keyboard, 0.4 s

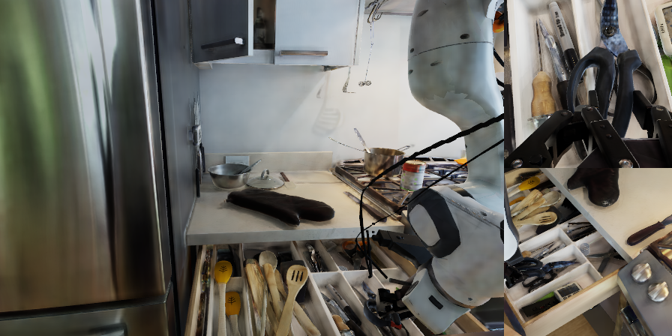R 311 468 502, -12 83 54, 98 19 -6, 39. Camera 400, 0 26 96, 100 0 0

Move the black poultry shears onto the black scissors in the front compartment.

> x38
